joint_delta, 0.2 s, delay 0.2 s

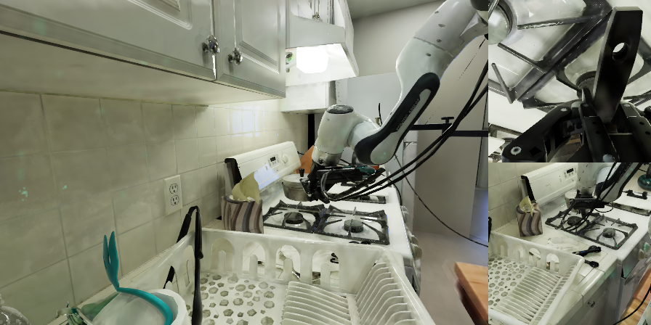R joints -71 26 38 -125 -74 159 79, 534 -329 102, 28 -33 -90, 77 64 0, 21. Camera 366 525 373, 46 -87 -16, -89 -46 -4

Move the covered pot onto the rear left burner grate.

R557592477589486458505479
